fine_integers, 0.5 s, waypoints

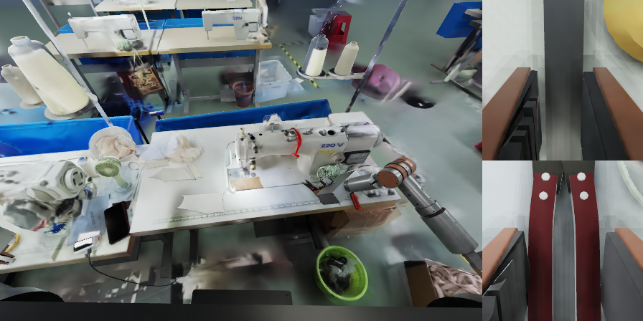R 564 -317 19, 36 30 -88, 64 -76 0, 24. L 302 800 -1, 4 20 -98, 99 -15 0, 13. Base. Head 0 50. Camera 156 4 716, 63 1 -78, 1 -100 0
56376,-31714,1880,-27217,-9936,-6802,2404,30184,80030,-85,-22787,-19552,-2384,1272,0,0,0,-4,8726

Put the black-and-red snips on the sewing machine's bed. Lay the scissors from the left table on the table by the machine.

55863,-31510,4655,-27161,-10102,-6700,0,29937,79978,2812,-22755,-19626,-2117,0,-2,4,-2,0,8717
